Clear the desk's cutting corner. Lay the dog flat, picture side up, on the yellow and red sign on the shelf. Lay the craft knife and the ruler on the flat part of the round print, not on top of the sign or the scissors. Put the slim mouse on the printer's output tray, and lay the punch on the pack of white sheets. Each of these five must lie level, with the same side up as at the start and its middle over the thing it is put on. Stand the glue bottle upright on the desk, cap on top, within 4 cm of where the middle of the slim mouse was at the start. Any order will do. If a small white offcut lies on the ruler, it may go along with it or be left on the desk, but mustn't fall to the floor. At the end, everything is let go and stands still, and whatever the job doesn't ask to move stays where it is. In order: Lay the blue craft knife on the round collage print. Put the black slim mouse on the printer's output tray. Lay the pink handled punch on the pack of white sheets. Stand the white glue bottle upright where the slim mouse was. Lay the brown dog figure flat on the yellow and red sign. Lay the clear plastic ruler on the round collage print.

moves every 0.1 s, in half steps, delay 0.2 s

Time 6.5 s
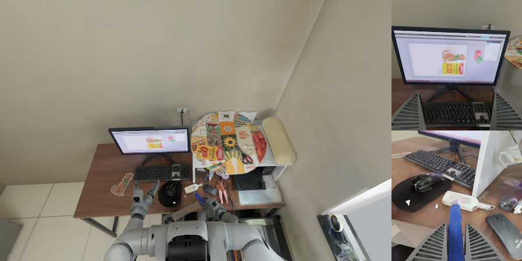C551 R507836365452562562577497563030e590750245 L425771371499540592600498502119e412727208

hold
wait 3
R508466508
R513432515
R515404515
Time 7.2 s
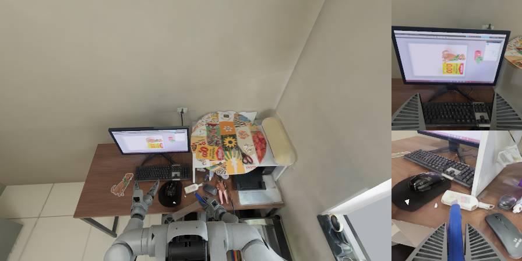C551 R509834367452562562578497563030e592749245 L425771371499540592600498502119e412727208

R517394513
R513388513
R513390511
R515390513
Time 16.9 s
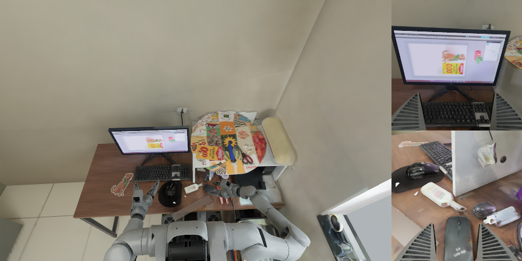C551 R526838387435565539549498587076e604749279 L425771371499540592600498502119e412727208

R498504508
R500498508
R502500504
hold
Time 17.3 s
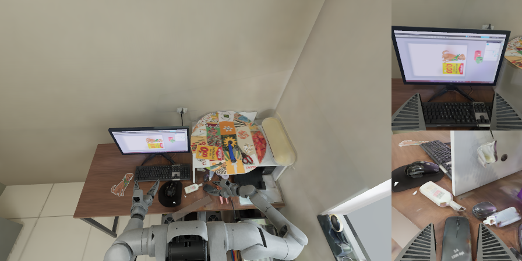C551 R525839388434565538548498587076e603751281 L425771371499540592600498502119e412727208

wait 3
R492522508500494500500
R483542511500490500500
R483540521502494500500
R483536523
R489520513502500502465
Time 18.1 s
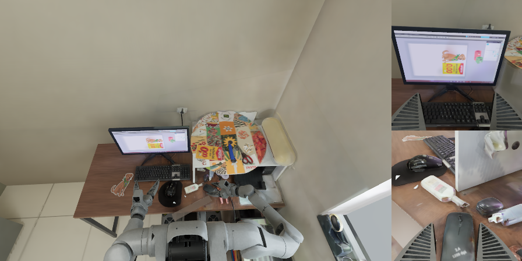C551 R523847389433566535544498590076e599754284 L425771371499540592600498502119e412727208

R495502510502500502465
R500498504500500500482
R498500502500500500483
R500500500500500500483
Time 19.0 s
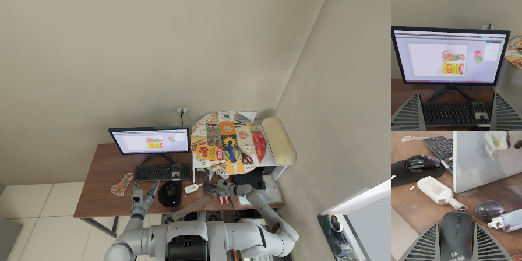C551 R522845391432564535544497590059e598756285 L425771371499540592600498502119e412727208

R511474491
R506496494
R504504498
hold
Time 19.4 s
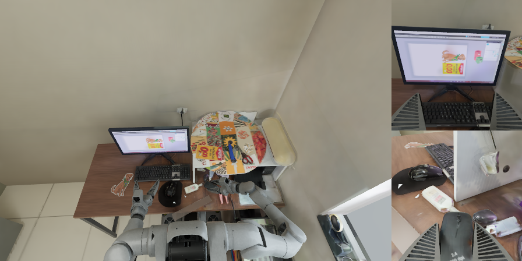C551 R523837389432565535543497590059e603751283 L425771371499540592600498502119e412727208

hold
R528492491500512500490
R555484483500522500490
R566492465496526500490
R568498462494526500490
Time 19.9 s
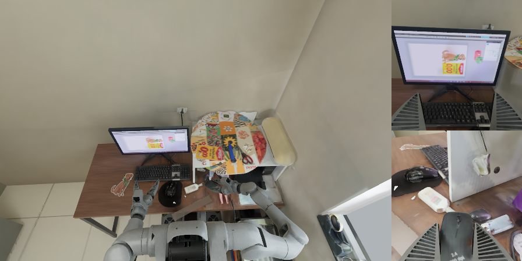C551 R527834391434564540549496587059e604749280 L425771371499540592600498502119e412727208

R558502465494522498490
R557504473496522498490
R565498483498524500490
R559500485496524502490
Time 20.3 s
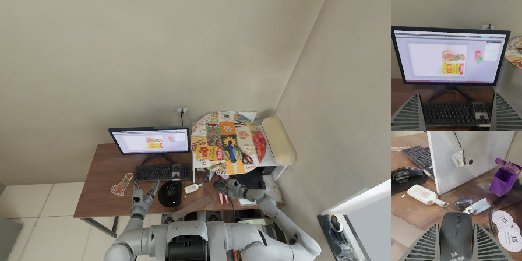C551 R541831388443564551564496577059e609741269 L425771371499540592600498502119e412727208

R558500493496524502490
R564496503498524500490
R564496507498524500490
R564498509498524502490
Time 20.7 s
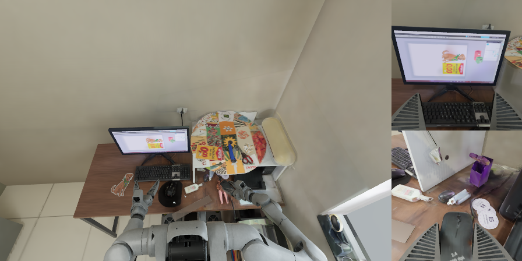C551 R554829389452565559576497565059e609738261 L425771371499540592600498502119e412727208

R567496516500526502490
R569494520500526500490
R569496518498526500490
R569492520498524500490
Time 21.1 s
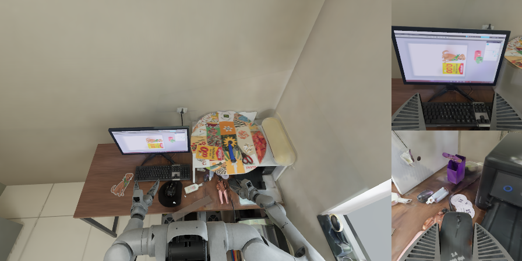C551 R567827392463565567586497551059e608738257 L425771371499540592600498502119e412727208

R567492520500524500490
R567494522500526500490
R569494524500526500490
R567490528500524500490
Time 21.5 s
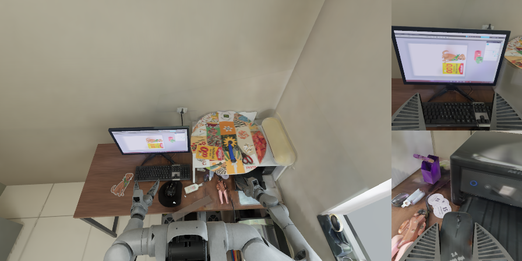C551 R581826396475565572594497535059e606740255 L425771371499540592600498502119e412727208

R556508537500526500490
R546524542502528500490
R528520536502522502490
R518516531502516502490
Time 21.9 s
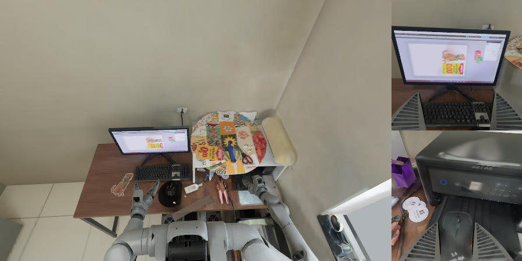C551 R593827402488566574598497518059e604743257 L425771371499540592600498502119e412727208

R511522525500510500490
R507522522500508500490
R507516520502508500490
R505516514502506500490
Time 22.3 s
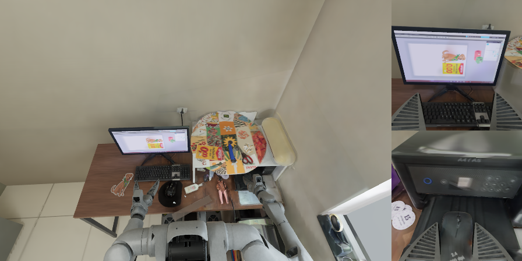C551 R596832406495566575600498508059e600749260 L425771371499540592600498502119e412727208

R505512510
R504506508
R502506506
R500508506
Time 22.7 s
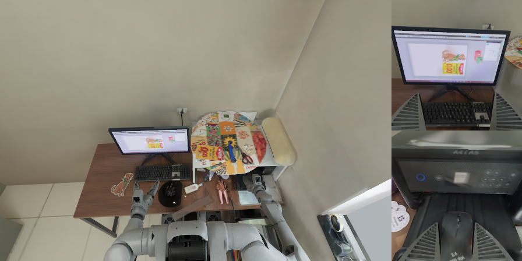C551 R597836408498566575600498505059e598752262 L425771371499540592600498502119e412727208

R500508506
R500506508
R500502506502502500517
R498498506502502500517
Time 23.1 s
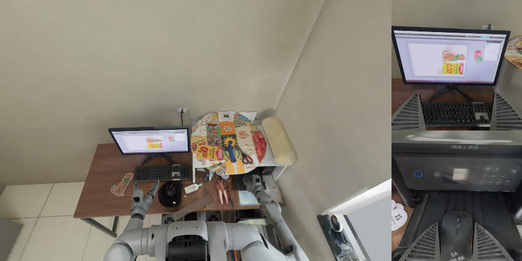C551 R597838408498566575600498505059e598753263 L425771371499540592600498502119e412727208

R498498504502500500515
R498496506
R498496504
R498498504
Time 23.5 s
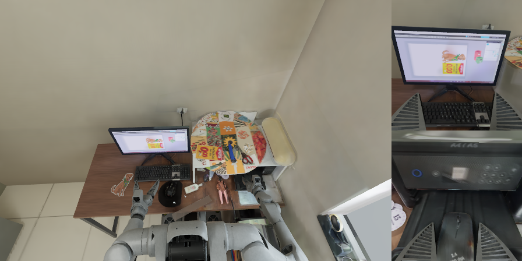C551 R597839409499565576600498504073e597753263 L425771371499540592600498502119e412727208

hold
hold
hold
hold
hold
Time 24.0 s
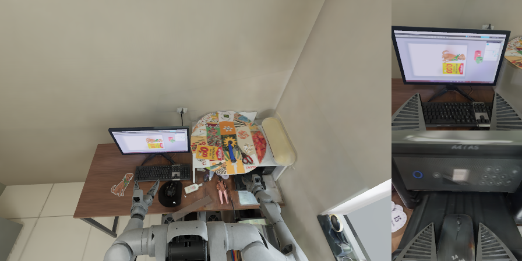C551 R597838409498565576600498504073e597753263 L425771371499540592600498502119e412727208

R497476484
R494452470
R473462450494500500500
R453482439490498499500
R451488445490498499500
R451492447492500500505
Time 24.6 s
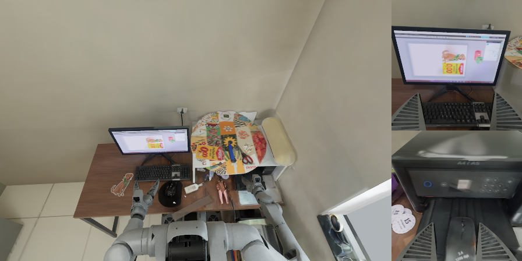C551 R592829403498565576600498505073e598749257 L425771371499540592600498502119e412727208

R445492447492500498505
R443492447490498499500
R466496466494498500500
R466502466494500500500
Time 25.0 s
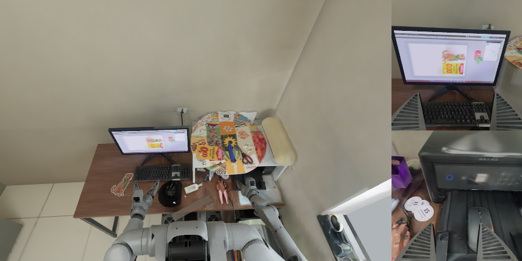C551 R583827395498569573600497505077e598747252 L425771371499540592600498502119e412727208

R452504459492500500500
R434506451492498500500
R460504468
R459512472494498500505
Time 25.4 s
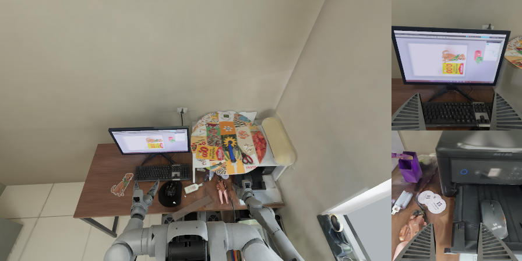C551 R574826389498571570600497506077e597747249 L425771371499540592600498502119e412727208

R450522467492500500505
R438522467492498500500
R461510484
R468512490
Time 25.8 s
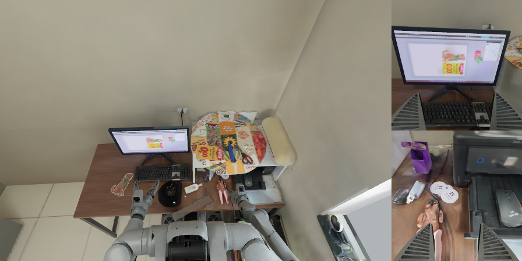C551 R564830382497574567600498507080e594748247 L425771371499540592600498502119e412727208

R467520488496500498500
R466520490
R472514497
R482510497
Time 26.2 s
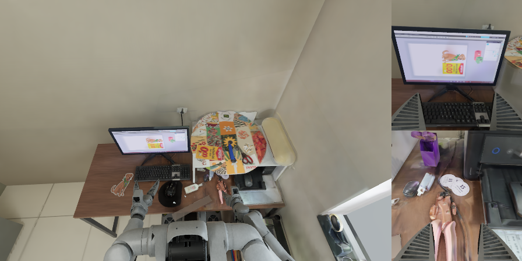C551 R555834379497576565600497508081e591751247 L425771371499540592600498502119e412727208

R490508499498500500500
R492510500
R490512495
R494510496
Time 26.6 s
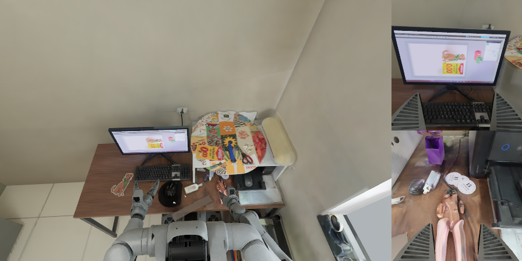C551 R552836378496576564600498508081e589753248 L425771371499540592600498502119e412727208

R496508498
R496508498
R496506500
R496506500
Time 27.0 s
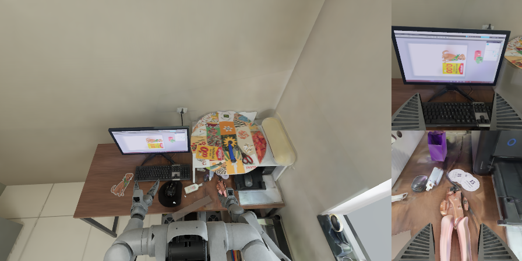C551 R550838377496577564600498508081e589754248 L425771371499540592600498502119e412727208

hold
hold
R504500502
hold
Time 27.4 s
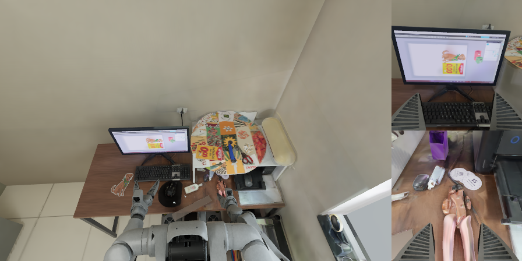C551 R549839377496577564600498508081e588754248 L425771371499540592600498502119e412727208

hold
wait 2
R500526504498500500500
R501552510
R501548526
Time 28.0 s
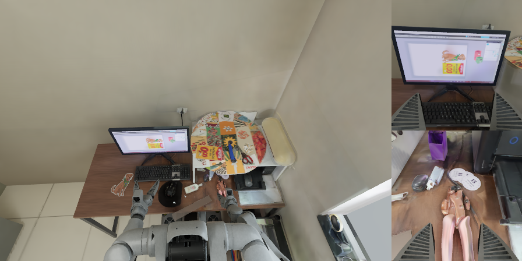C551 R549841377497577563600497508081e587755250 L425771371499540592600498502119e412727208

R500536538500498500500
R499516528502498500465
R499502514502498500465
R498498502500500502482
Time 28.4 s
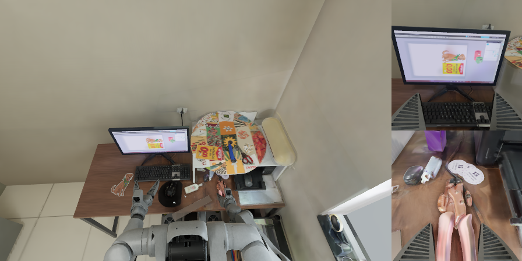C551 R549849381497578563600497509072e586758253 L425771371499540592600498502119e412727208

R498498502500500502484
R498500500500500500484
R498500500500500500484
R498470496
R500442492
R501436488
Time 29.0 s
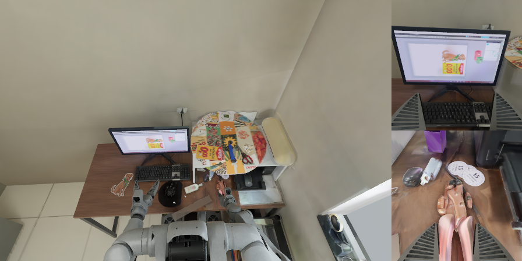C551 R549848382497577563600497509063e586758254 L425771371499540592600498502119e412727208

R501446484
R501470488
R500492494
R502502496
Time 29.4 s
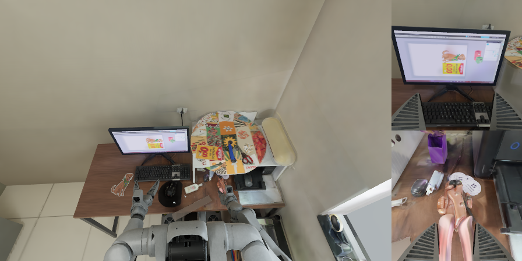C551 R549837381496577564600498508063e587756252 L425771371499540592600498502119e412727208

R502500496
hold
hold
hold
hold
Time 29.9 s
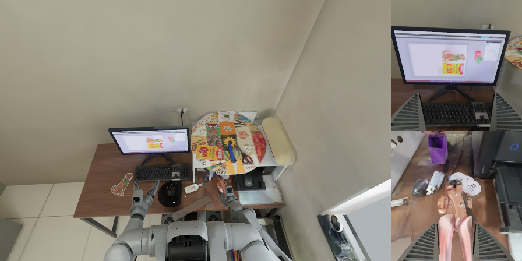C551 R549836381496577563600497509063e588755250 L425771371499540592600498502119e412727208

hold
R507482472
R515464445
R529470437
R545478448
R552480455
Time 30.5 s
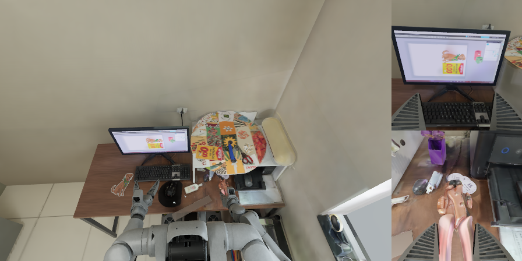C551 R552831375497577564600496508063e590751246 L425771371499540592600498502119e412727208

R556490469
R563500483
R570502494498502502490
R544504494
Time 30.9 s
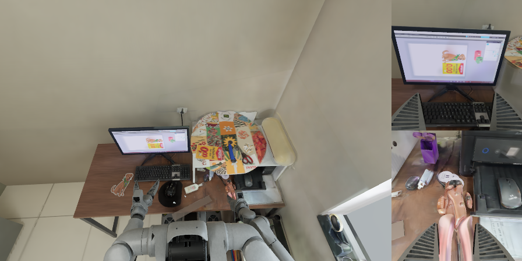C551 R566827369497577564600497509063e594740237 L425771371499540592600498502119e412727208

R544504498
R560500503
R576500504
R548502501
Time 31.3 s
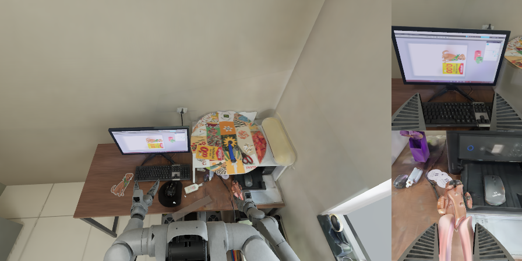C551 R575827369497578563600497508063e597737236 L425771371499540592600498502119e412727208

R550500501
R562498505
R578500504
R550500503
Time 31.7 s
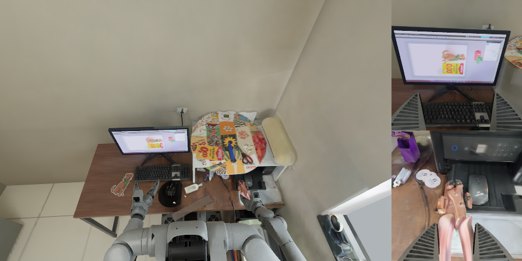C551 R587827369497578563600498508063e599734236 L425771371499540592600498502119e412727208

R550500503
R562498505
R578498506502502498490
R550498503
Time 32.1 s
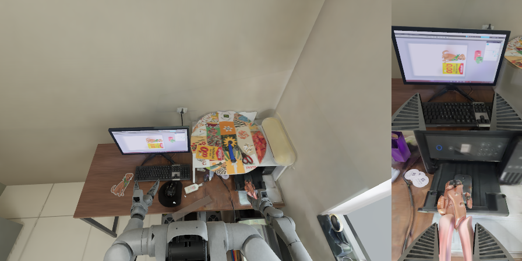C551 R598827370497578563600498508063e600732237 L425771371499540592600498502119e412727208

R550498505
R562496507
R580496508
R550498505
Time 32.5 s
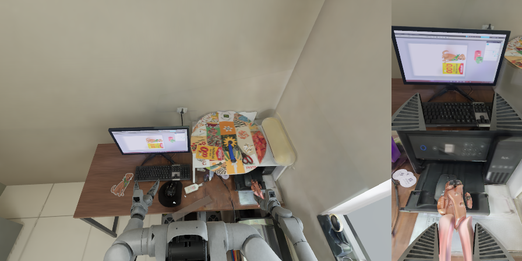C551 R610827370497578563600498507063e602731238 L425771371499540592600498502119e412727208

R552496507
R562494509
R580494510
R552494511
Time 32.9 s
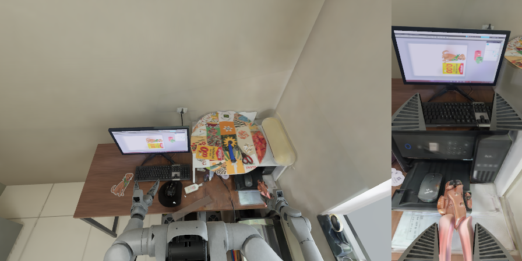C551 R622827370497578563600498507063e604730240 L425771371499540592600498502119e412727208

R551498517502502500490
R561502521
R573506524
R543504518
